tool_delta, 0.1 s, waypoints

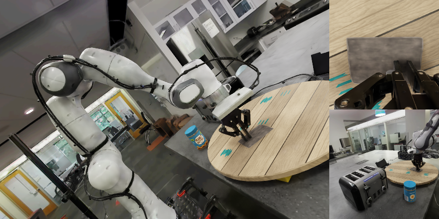R 102 362 608, 2 100 -5, -100 1 -8, 15. Camera 432, -12 15 98, 78 62 0

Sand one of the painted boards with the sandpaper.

R487471502499499502499
